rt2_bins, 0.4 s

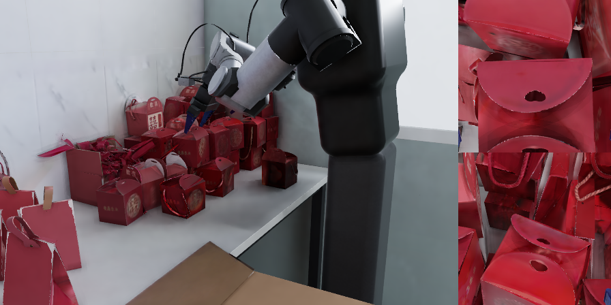R 440 -240 244, 81 8 -58, 12 -99 4, 103. L 477 -22 211, 51 8 -86, 15 -99 0, 102. Camera -323 1074 483, 50 -83 -25, -85 -52 0

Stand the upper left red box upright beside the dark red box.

0 128 128 128 128 128 128 0 139 130 106 128 128 128 1
